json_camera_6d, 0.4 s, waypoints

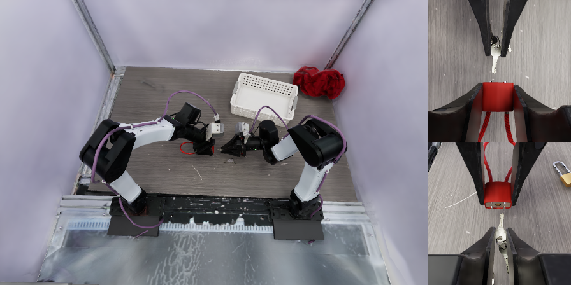R 40 28 935, -99 5 11, 1 -86 51, 15. L -10 26 930, 76 36 54, 0 83 -55, 34. Camera 909, 2 -48 -88
{"right": {"position": [0.040, 0.028, 0.935], "rotation": [-0.123, -0.503, -0.855, 0.011, -0.863, 0.506], "gripper": 0.015}, "left": {"position": [-0.010, 0.026, 0.930], "rotation": [0.645, -0.425, -0.635, 0.001, 0.832, -0.555], "gripper": 0.034}}

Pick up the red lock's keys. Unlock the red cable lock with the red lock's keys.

{"right": {"position": [0.041, 0.030, 0.934], "rotation": [-0.116, -0.513, -0.850, 0.002, -0.856, 0.516], "gripper": 0.008}, "left": {"position": [-0.010, 0.026, 0.930], "rotation": [0.648, -0.416, -0.638, -0.006, 0.835, -0.551], "gripper": 0.027}}
